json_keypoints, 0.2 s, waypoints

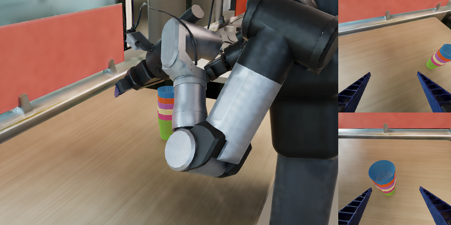R 375 -301 205, 86 13 -50, 13 -99 -3, 103. L 409 45 281, 75 -34 -57, -37 -93 6, 103. Camera -108 927 618, 39 -84 -37, -91 -42 0
{"right": {"points": [272.1, -315.9, 265.1, 366.9, -239.6, 206.8, 383.0, -361.9, 203.4]}, "left": {"points": [318.9, 85.2, 349.0, 386.4, -12.5, 284.7, 432.1, 101.9, 277.5]}}

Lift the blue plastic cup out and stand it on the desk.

{"right": {"points": [262.6, -312.3, 256.7, 358.6, -237.1, 199.2, 373.8, -359.5, 196.7]}, "left": {"points": [318.8, 67.5, 346.0, 382.2, -34.2, 284.0, 433.8, 77.7, 276.2]}}
